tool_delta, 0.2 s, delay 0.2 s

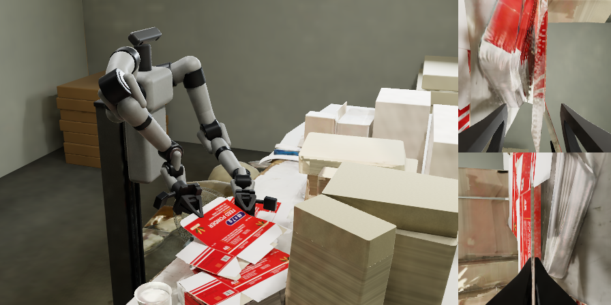R -88 719 1417, 54 35 -76, -32 93 20, 2. L 56 763 1501, 5 4 -100, 6 -100 -3, 49. Camera 841, 0 34 94, 100 0 0

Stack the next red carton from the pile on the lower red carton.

R500500500500500500498 L503504522499500500501
